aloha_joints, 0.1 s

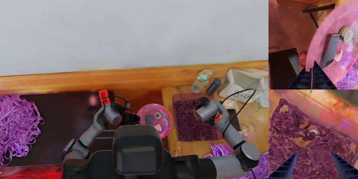R joints -15 -76 19 -105 -55 77 -5, 328 -478 103, 18 -29 -94, -85 -53 0, 77. L joints -32 20 -33 -101 51 80 37, 313 -56 81, 5 -56 -83, 7 -82 56, 4. Camera -15 -10 1331, 42 -2 -91, -5 -100 0
[-0.554, 0.343, -0.578, -1.761, 0.883, 1.393, 0.645, 0.04, -0.253, -1.329, 0.340, -1.834, -0.956, 1.336, -0.081, 0.75]

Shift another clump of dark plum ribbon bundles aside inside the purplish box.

[-0.554, 0.343, -0.578, -1.761, 0.883, 1.393, 0.645, 0.00, -0.249, -1.321, 0.345, -1.803, -0.957, 1.301, -0.128, 0.76]
